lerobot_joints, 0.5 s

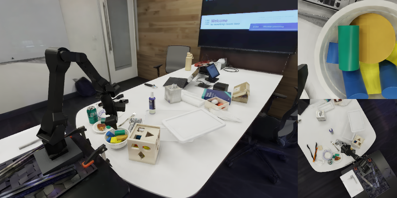R joints 16 111 51 -22 9 53, 318 63 129, 17 -11 -98, -61 -79 -2, 86. Camera -58 -579 638, 64 63 -45, 69 -72 -2
{"j1.pos": 15.6, "j2.pos": 110.9, "j3.pos": 51.4, "j4.pos": -22.4, "j5.pos": 8.8, "j6.pos": 52.8, "grip.pos": 100}

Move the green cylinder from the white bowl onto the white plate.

{"j1.pos": 18.7, "j2.pos": 111.2, "j3.pos": 44.1, "j4.pos": -11.1, "j5.pos": 9.9, "j6.pos": 55.8, "grip.pos": 45}
